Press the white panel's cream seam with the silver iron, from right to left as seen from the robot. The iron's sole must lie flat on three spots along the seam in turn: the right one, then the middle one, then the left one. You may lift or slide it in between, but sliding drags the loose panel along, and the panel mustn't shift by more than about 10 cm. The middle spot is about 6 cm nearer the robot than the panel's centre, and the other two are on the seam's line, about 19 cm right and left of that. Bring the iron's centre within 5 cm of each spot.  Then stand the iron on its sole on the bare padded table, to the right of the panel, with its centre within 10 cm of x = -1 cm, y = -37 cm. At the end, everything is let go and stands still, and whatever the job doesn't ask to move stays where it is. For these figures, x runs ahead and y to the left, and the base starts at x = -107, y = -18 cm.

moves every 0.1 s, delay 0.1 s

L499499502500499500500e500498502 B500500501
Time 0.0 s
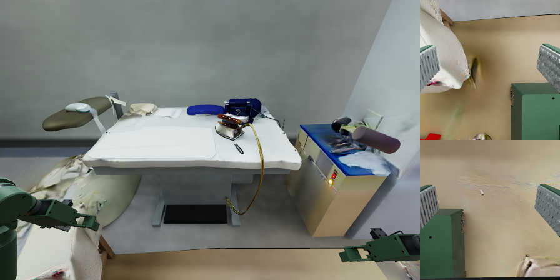C533 R607652316499595530600501501087e614639267 L391649338503595532600498499087e385634281 E500534

L496497508499495500500e499495507
L493494516499491501500e498490514
L489491524499487502500e498485520
L485488529498483502500e497480525
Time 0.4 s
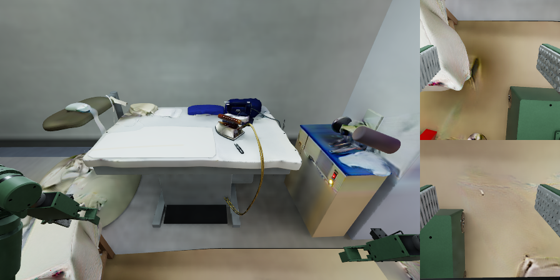C533 R607652316499595530600501501087e614639267 L389648344498595531599498510087e384631285 E500534

L481482532499480502500e496474529
L477478534499477503500e496470530
L474475534499475503500e496465531
L472471533501473503500e495462529
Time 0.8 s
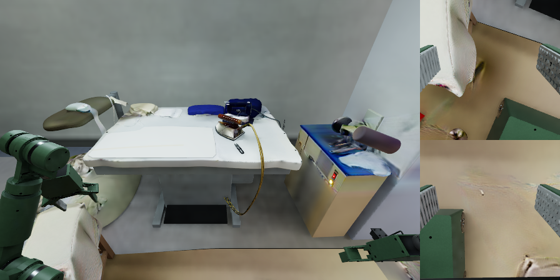C533 R607652316499595530600501501087e614639267 L380640358485596526590503543087e383619297 E500534

L469467530502472503500e495460527
L467465526502472503500e496457525
L468464521502472503500e495456522
L468464516503473503500e495457518
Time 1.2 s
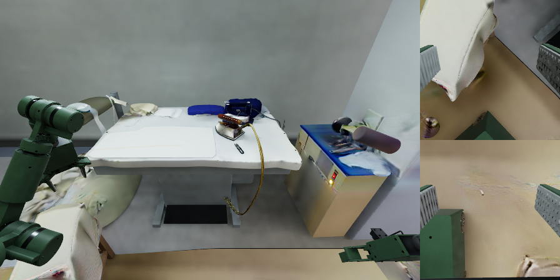C533 R607652316499595530600501501087e614639267 L366626370471594518563505578087e381601308 E500534

L469463512504475503500e496459514
L472467507503477502500e497462511
L476472503503480502500e497467508
L481477501503484502500e497474505
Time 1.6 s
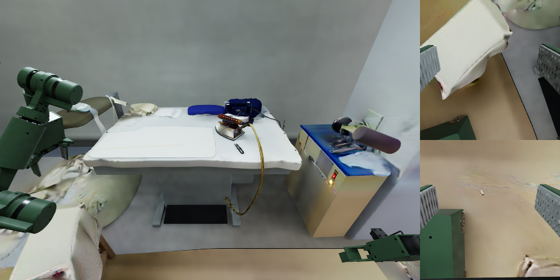C533 R607652316499595530600501501087e614639267 L353612375462592509529502596087e379585315 E500534

L486483500502489501500e498481503
L492490499501494500500e499489502
L498496499e499496500
hold
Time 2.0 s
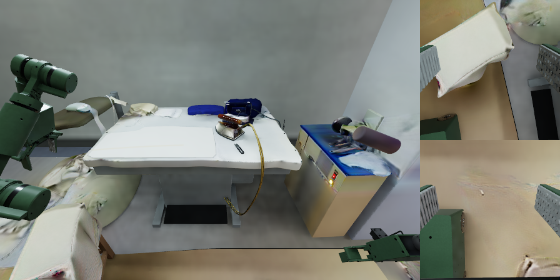C533 R607652316499595530600501501087e614639267 L348606375460591506515500599087e378577316 E500534

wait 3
B504497496
B508493493
B512490489
B514488488
